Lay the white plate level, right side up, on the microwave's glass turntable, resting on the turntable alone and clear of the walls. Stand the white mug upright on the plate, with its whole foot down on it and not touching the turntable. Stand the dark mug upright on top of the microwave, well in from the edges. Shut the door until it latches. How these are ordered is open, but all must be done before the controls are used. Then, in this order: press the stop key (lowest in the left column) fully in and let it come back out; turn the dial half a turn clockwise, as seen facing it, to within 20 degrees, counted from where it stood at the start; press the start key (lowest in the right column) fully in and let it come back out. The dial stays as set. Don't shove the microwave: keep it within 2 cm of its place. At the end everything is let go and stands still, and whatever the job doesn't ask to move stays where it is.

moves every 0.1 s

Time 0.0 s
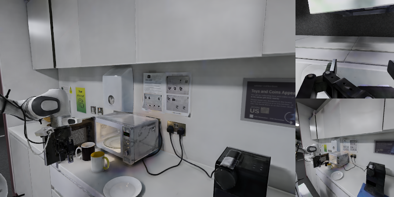C508 R408605436516597480427525564088e334522348

R503500511504497500491
R506500523508495500491
R510500537513492501477
R511501545515489502486
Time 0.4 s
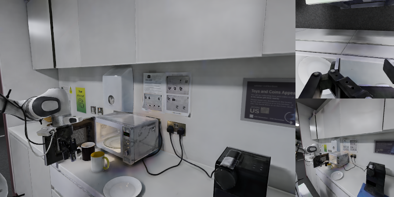C508 R410605442519598489425522562071e335521349

R510502543514490502487
R508502545514489502486
R507502548515489501488
R505502549515489501490
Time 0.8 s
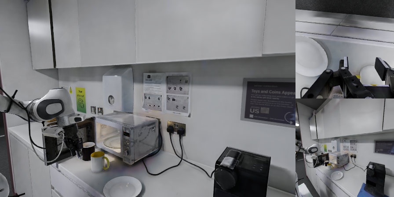C508 R413605455520598505419513557051e339519350

R503502551514489501492
R501503552514490501493
R500503553513490500494
R500503540509492501500
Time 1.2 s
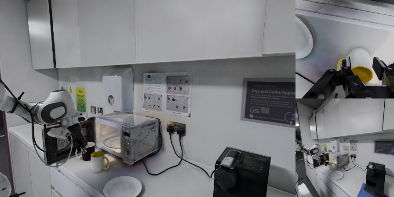C508 R414605469520596520414507551044e344516354

R498502540509493500500
R498501544510492500500
R497499552511492499500
R498500541508493500500
